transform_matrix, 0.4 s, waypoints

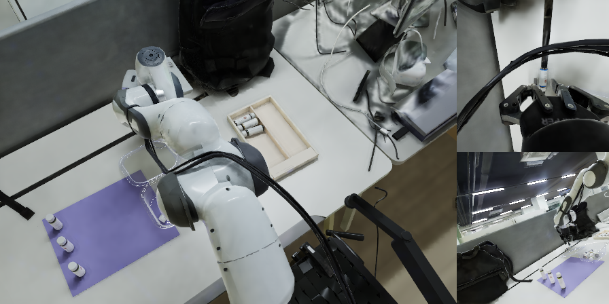R 815 -167 50, 24 -1 -97, -97 3 -24, 36. Camera 37 102 1117, 41 -30 -86, -59 -81 0
matrix: -0.029 -0.970 0.241 0.815 -1.000 0.027 -0.011 -0.167 0.004 -0.241 -0.971 0.050; gripper: 0.036

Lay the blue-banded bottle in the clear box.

matrix: -0.023 -0.971 0.237 0.817 -1.000 0.022 -0.005 -0.161 -0.001 -0.237 -0.971 0.027; gripper: 0.035
